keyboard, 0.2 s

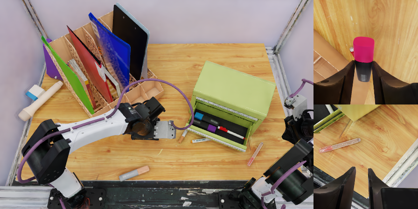R 455 825 366, -34 81 47, 82 1 57, 21. L -66 889 408, 21 94 26, -7 28 -96, 27. Camera 972, -1 86 51, 100 1 0

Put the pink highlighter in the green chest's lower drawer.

L> d27 r8 w4 i1 e3 l1 x27
